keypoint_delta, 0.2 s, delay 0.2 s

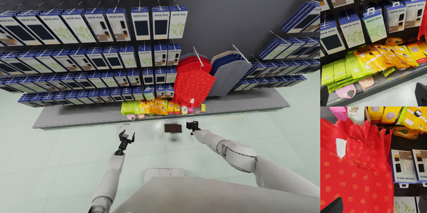R 327 1032 445, -6 65 76, -100 0 -8, 74. L -284 926 302, 17 25 95, 96 17 -22, 89. Base. Camera 1583, 0 85 53, 100 0 0

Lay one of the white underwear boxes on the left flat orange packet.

R500500500496500500505500501 L500500500500500500500500500 B518507500
